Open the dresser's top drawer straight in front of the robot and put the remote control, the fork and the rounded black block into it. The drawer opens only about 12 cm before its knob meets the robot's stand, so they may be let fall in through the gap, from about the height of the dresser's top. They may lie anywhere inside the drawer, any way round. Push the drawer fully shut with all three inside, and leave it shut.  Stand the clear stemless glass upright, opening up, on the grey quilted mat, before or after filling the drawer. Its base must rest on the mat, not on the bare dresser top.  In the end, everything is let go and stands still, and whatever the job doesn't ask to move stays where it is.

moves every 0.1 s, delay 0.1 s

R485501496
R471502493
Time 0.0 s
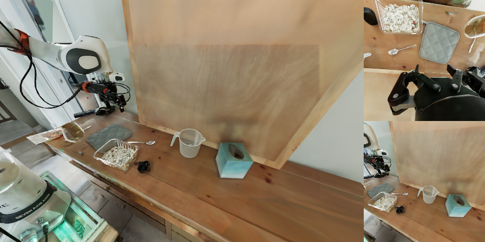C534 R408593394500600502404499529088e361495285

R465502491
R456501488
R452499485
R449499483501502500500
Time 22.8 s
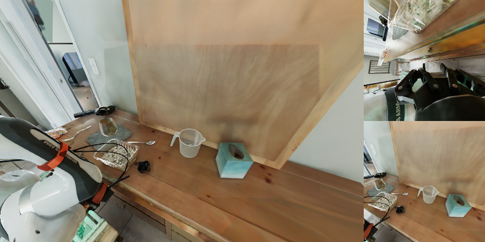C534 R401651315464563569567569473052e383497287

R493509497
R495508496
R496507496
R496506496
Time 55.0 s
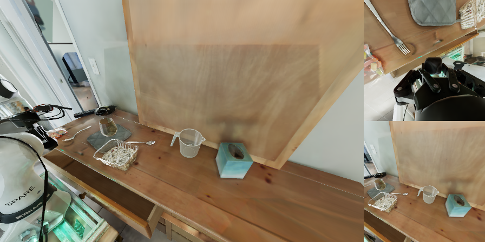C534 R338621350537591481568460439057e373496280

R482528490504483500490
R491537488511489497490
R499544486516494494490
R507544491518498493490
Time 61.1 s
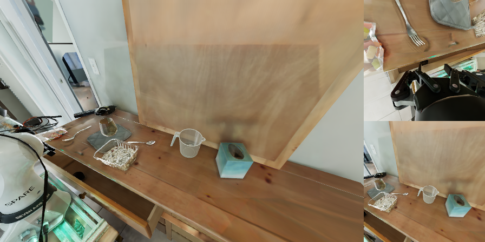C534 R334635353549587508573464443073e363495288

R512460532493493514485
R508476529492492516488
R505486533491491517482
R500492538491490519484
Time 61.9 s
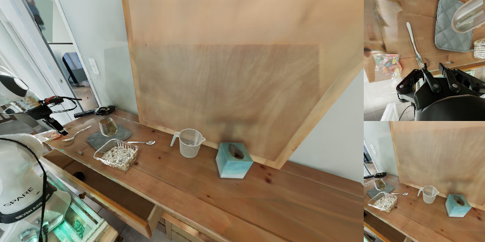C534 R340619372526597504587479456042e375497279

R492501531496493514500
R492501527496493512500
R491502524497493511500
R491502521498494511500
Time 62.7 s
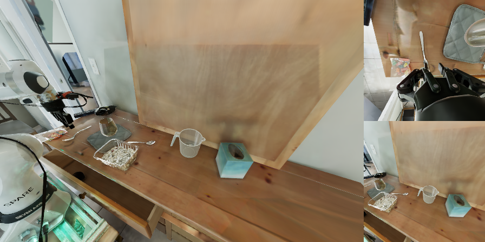C534 R339617384508600501593493465040e375496286

R490502515499495508500
R491503513499496507500
R492503510499497506500
R492504508500497505500
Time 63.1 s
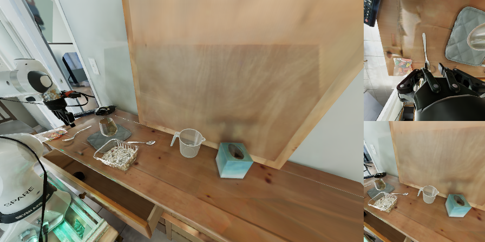C534 R339616386504600500594496467040e375496287

R492504507500497504500
R492504507500498504500
R492504506500498504500
R494503506500498503500
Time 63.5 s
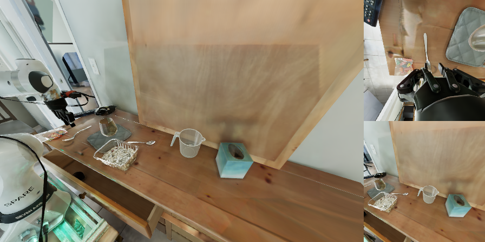C534 R338616387502600500595498468040e375496288

R497502504
R498501503
hold
hold
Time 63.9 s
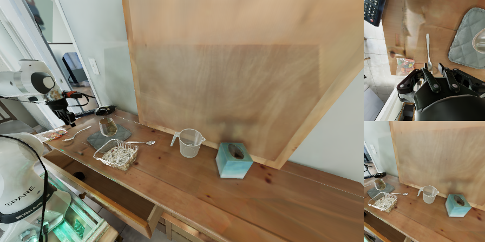C534 R337617388500600500595500469040e374495290

hold
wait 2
R500511504500496500500
R499522509500491500500
R499530509500492500500
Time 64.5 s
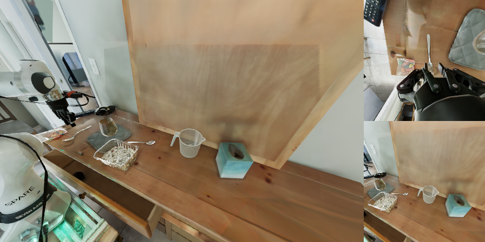C534 R337618389500600501596500472040e374495291

R500535507499494499500
R500536503499497499500
R500535500
R500533498
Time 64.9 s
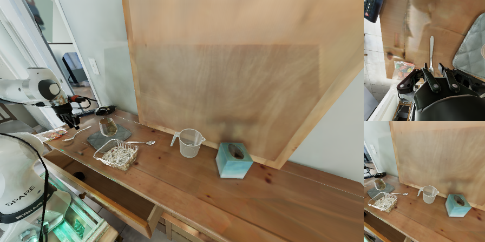C534 R336627392500600501597500477040e369495299

R501532497
R501523496
R501515496
R500507496
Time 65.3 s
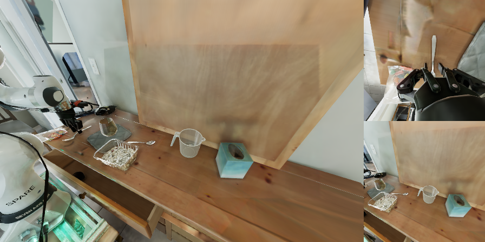C534 R336635392501600500597500477040e365495305

R500503496
R500501496500499501460
R500501496500499501460
R500501496500500501463
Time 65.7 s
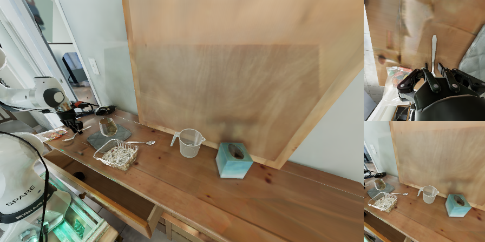C534 R336636392501600500598500478032e364496306

R500501496500500500474
R500500497500500500484
R500499498500500500494
R500499498500500500495
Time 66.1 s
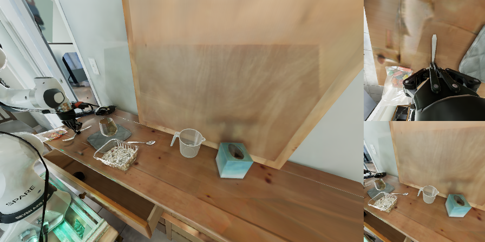C534 R336636392500600500598500478006e364496306

R500499498500500500495
R500499498
R500499498
R500499498
R500499498
R500487499
R500474499
R500464500
R501456500
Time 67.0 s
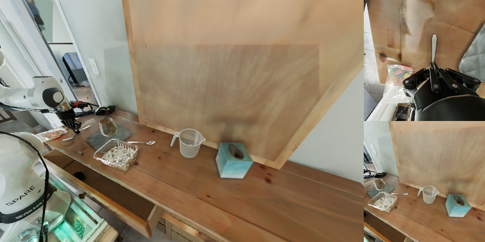C534 R336634391499600500598501478006e366495304

R502465501
R504476502
R505487502500502497495
R506493503499502497495
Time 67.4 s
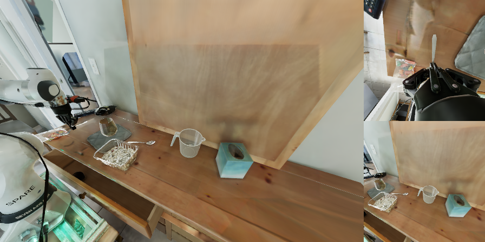C534 R335625391497600501598503480006e371495297

R506496503499502497495
R506496503499502497495
R505496504499502497495
R504496504
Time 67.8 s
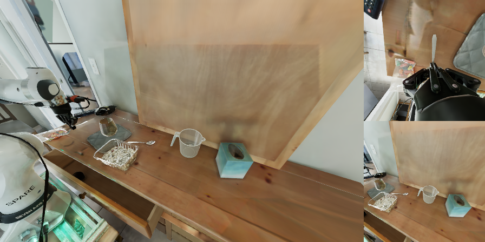C534 R336625390498600501598502479006e371495296

R502498503
R501500502
hold
hold
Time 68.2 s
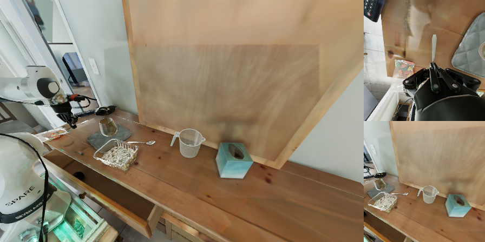C534 R336624391500600500598500478006e371495296

R500502501
R500502501
R500502501
hold
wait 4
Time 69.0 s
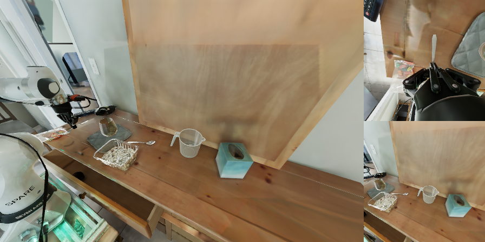C534 R337624391500600500597500478006e370495297

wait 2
R499498494501508498495
R499497489501516496495
R499496483501522494495
R500495478501525494495
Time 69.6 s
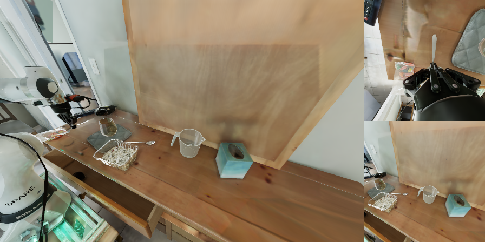C534 R336624391503600500595497469006e370495297

R501494476501526494495
R502492474501527494495
R503492474501527494495
R504492473502527494495
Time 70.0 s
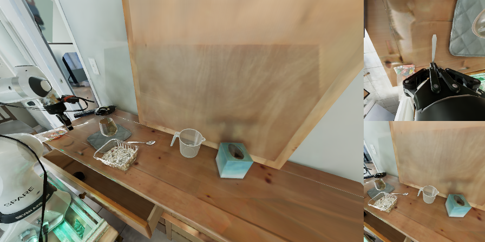C534 R335623385511599498581490443006e369495294

R504492474502527494495
R504493473502528494495
R504493474502528494495
R504493474502527494495
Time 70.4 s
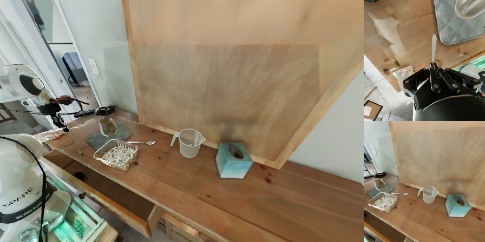C534 R335622380516599495564486425006e368495291

R504494474503527494495
R504494474503527494495
R503494472504527493495
R503495471505527493495
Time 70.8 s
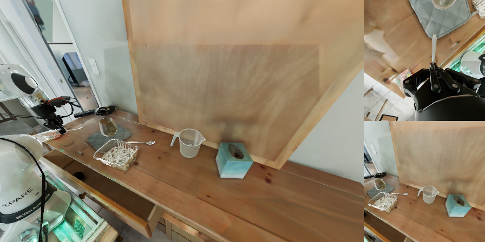C534 R335621374522597492540483410006e368495289

R502495470506527493495
R502495470507527493495
R503495469507527493495
R503496469507527493495
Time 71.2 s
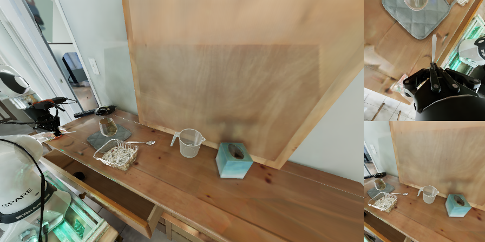C534 R334620368529595490514486402006e367495286

R503497470506527493495
R502498470506527493495
R502501473506527493495
R502503474506527493495
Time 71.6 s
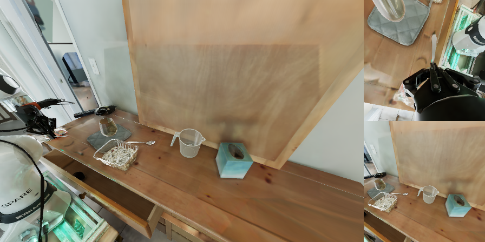C534 R334619361535593488487492401006e367496282

R502509475506523494495
R502513475506518495495
R503524477506512496495
R502533480507507497495
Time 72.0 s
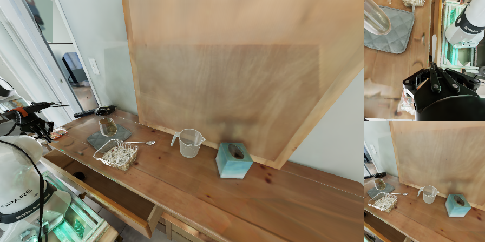C534 R334621355539591486466500406006e365496281

R501528486505504500495
R502530490505502500495
R502529494504502500495
R502529496505501500495
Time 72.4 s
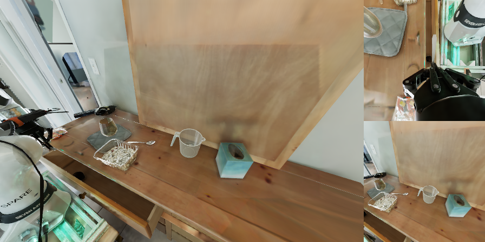C534 R334629351541590489462505407006e364496282

R503523498504501500495
R503520498503501500495
R503517499503500500495
R503516499503500500495
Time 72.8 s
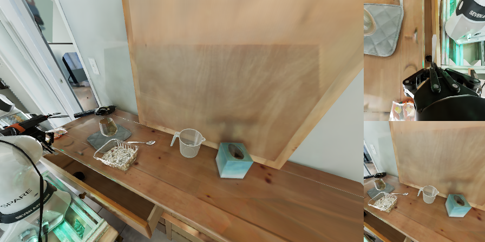C534 R334635350542590490462508408006e362495285

R503516499503500500495
R503516498503500500495
R503515498503500500495
R503515498503500500495
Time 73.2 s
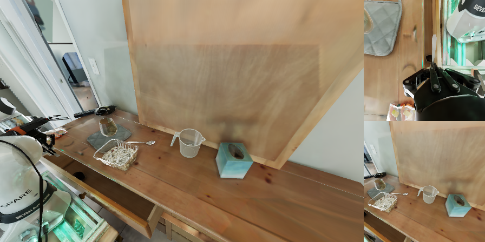C534 R334638350543590492462510408006e360495288

R503512499
R503509499
R503507500
R503505500
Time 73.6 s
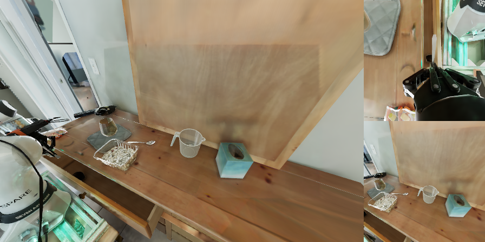C534 R334640350543590493462511408006e359495290

R503504500
R503503499
R502502499
hold
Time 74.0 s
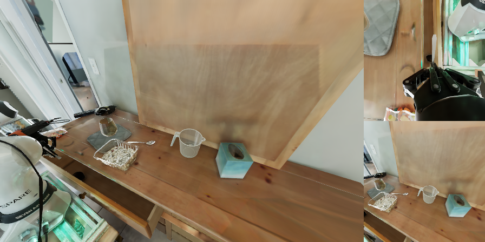C534 R334641350543590494462511408006e359495290

hold
hold
hold
hold
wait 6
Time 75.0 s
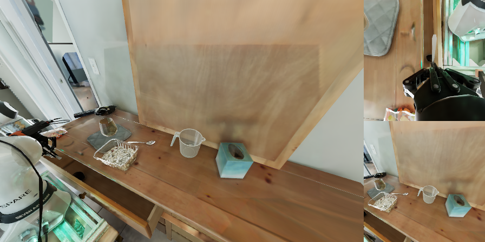C534 R334642350542590494462512408006e359495290

hold
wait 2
R501500499500500500520
R500500499500500500520
R500500500500500500519
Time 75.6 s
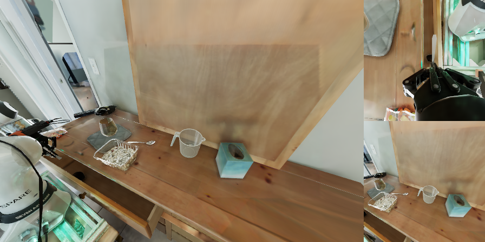C534 R334641350542590494462512408012e359495289

R500500500500500500508
hold
hold
hold
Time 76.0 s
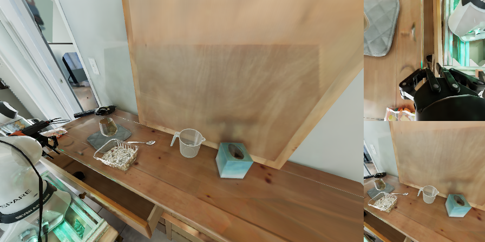C534 R334641350542590495462512408025e359495289

hold
hold
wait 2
R501481503
R502463505
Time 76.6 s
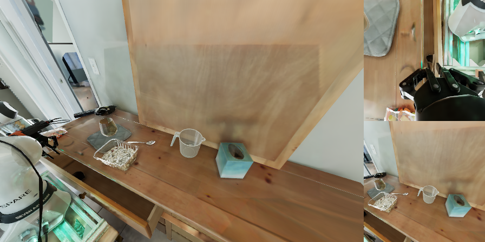C534 R334641350542590495462512408025e359495288

R501448515499499501500
R497440524498496503500
R492451533495490506512
R488465538493485508512
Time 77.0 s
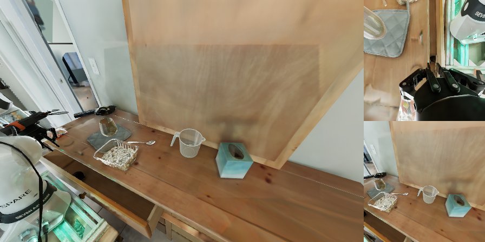C534 R336629355543590498464515408026e363496281

R489480532492485507510
R489490535491484506510
R488495540491483506509
R487498544491483506507
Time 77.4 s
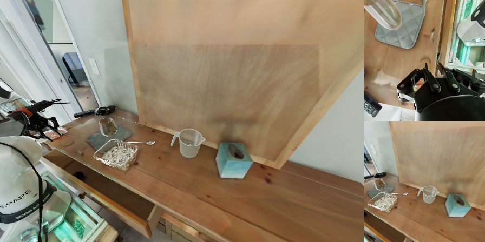C534 R333621365536593500477509403043e365496280

R485501550491482507509
R485502553491482507509
R485503552492482506508
R485504554492482506509
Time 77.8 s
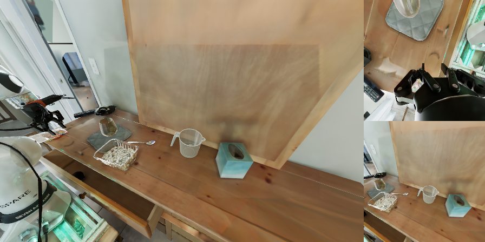C534 R330619378529596500495502400056e363495289

R484504555492481507509
R485504553492482507507
R485504554493482507505
R483505554493482507505
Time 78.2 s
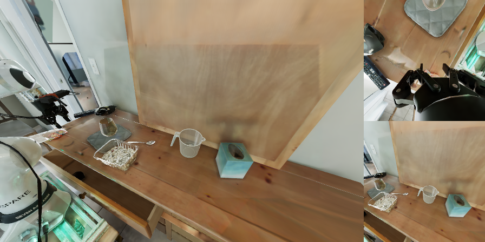C534 R328617390525597501511498401065e361495297

R482505554493483508505
R481506555493483508500
R481506556494483508500
R481506558495483507500
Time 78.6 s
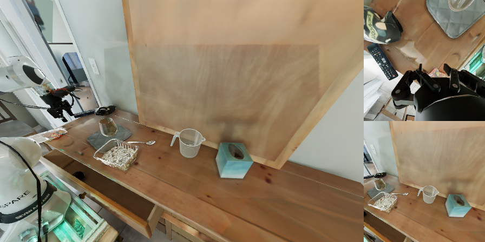C534 R325616404519598501527496404071e358496307

R484508547496487506500
R484508547496487506500
R483508548496486507500
R482507553496484507500
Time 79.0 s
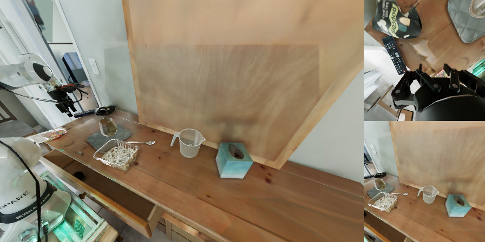C534 R321615416515599502541496409071e355498316

R485508546496487506500
R485508547496487506500
R485509547496487506500
R485508546496486506500
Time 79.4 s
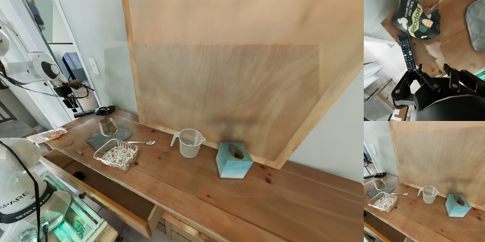C534 R319613429510599504552498415071e354501324

R485508542495487506500
R488510530495491504500
R488510525495492504500
R488510522495493504500
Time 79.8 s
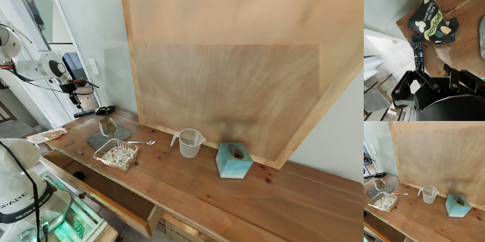C534 R317613439506600505561500421071e352505331

R489509520495493504500
R490509518495494503500
R491510516495494503500
R491511514495495503500
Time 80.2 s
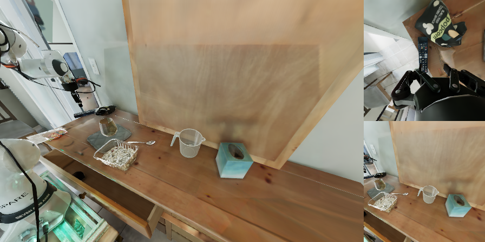C534 R315612444504600504565501424071e352507335

R491511514495495503500
R491511513495495503500
R492511512495495503500
R492511509496496503500
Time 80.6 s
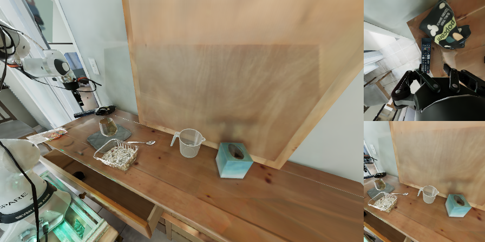C534 R314612447503600504568501426071e351508338

R493511506496497503500
R494511504496498503500
R494511503496498503500
R494511502496498502500
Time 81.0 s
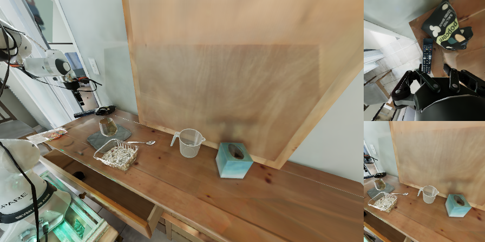C534 R314612449502600504569501427071e351509339

R494512502496498502500
R495511502496499502500
R497508503497499501500
R498504502
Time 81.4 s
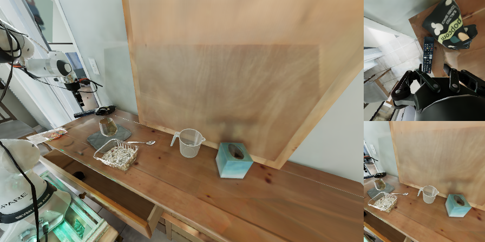C534 R313614449501600501570500428071e351510341

R499500501
R500498500
R500497499
R501498498
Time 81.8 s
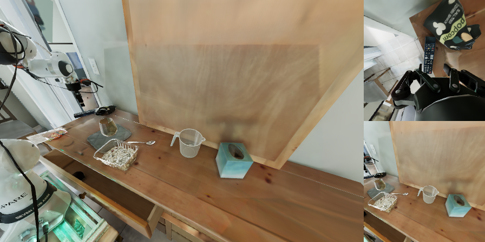C534 R312615450500600500570500429071e351512342

R501499498
R501499498
R501499498
R501499498
R501499498
R501499498
R501499498
R501499498
R501499498
R501499498
R501499498
R501500498
R501500498
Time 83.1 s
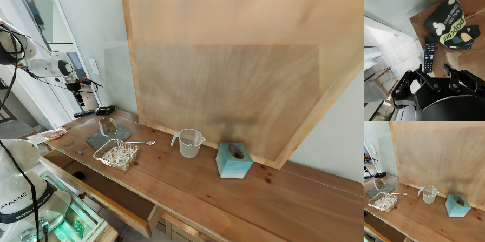C534 R312615450500600500570500429071e351512342

R501501498
hold
hold
hold
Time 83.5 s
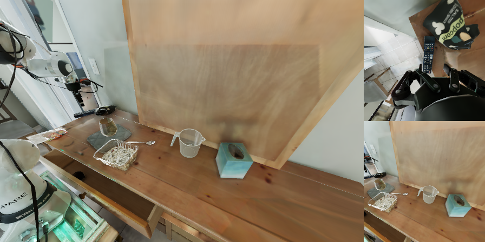C534 R313615449501600500570499429071e351511342

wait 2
R501513505501503500500
R502525509501506500500
R502534510501505500500
R501539511501504500500
R500541511501503500500
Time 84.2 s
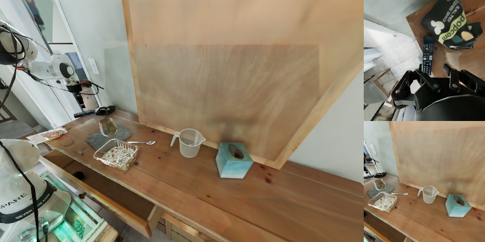C534 R314621449500600499568499427071e351513343

R499540510
R498538510
R498537509
R498527509
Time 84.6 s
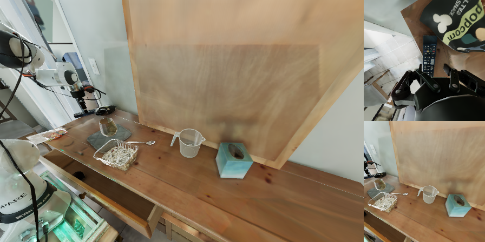C534 R314630449500600499568499427071e350515347

R499518509
R499510509
R499506509
R500505508502501499460
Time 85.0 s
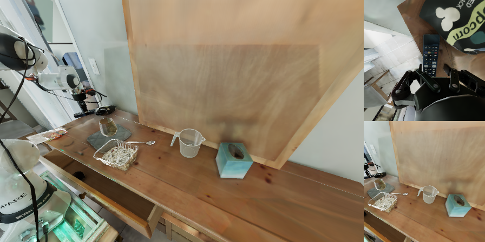C534 R313634449500600499567500426071e350517348

R500504506501501499460
R499503505500500499460
R499501504500500500460
R499500503500500500460
